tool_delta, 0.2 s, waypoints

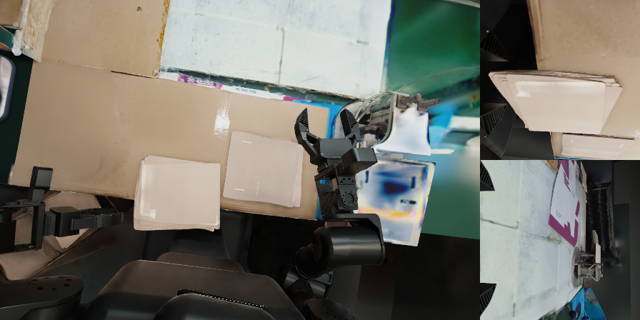R 292 612 130, -1 31 95, 100 2 1, 94. L -219 755 -147, 76 64 -5, 64 -77 -5, 50. Camera 808, 15 99 0, 99 -15 0

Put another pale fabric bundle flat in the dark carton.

L501492512491500500501
